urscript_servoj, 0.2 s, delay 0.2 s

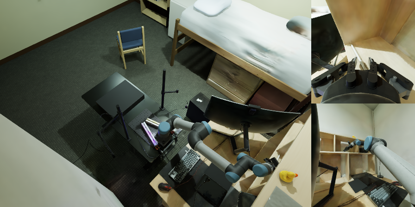R joints -187 -43 23 -95 -42 -58, 872 208 525, 38 70 -60, 88 -47 0, 39. Camera 489 -639 1871, -38 40 -83, 73 69 0
servoj([-3.2714, -0.7536, 0.4022, -1.6562, -0.7287, -1.0101])
rq_move(139)

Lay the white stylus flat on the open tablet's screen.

servoj([-3.2684, -0.7613, 0.4384, -1.6848, -0.7284, -1.0048])
rq_move(138)
